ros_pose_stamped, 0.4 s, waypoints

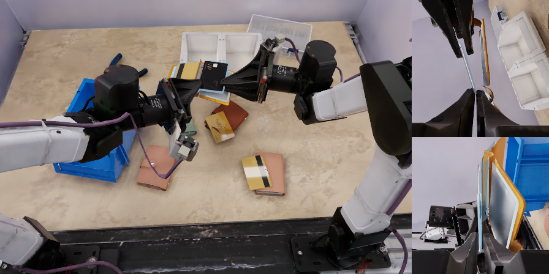R 329 -80 201, 24 97 0, -2 0 -100, 6. L 315 -12 205, 39 -88 -26, 3 30 -95, 1. Camera -119 -15 702, 53 -2 -85, -4 -100 0
right_pose: {position: {x: 0.3286, y: -0.0795, z: 0.2015}, orientation: {x: -0.703, y: 0.093, z: -0.082, w: 0.701}}
right_gripper: {position: 0.0056}
left_pose: {position: {x: 0.3146, y: -0.0123, z: 0.2047}, orientation: {x: -0.108, y: 0.788, z: -0.582, w: 0.171}}
left_gripper: {position: 0.0014}

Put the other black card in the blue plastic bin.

right_pose: {position: {x: 0.3286, y: -0.0791, z: 0.2004}, orientation: {x: -0.704, y: 0.091, z: -0.084, w: 0.700}}
right_gripper: {position: 0.0000}
left_pose: {position: {x: 0.3156, y: -0.0054, z: 0.2064}, orientation: {x: -0.120, y: 0.762, z: -0.615, w: 0.161}}
left_gripper: {position: 0.0000}
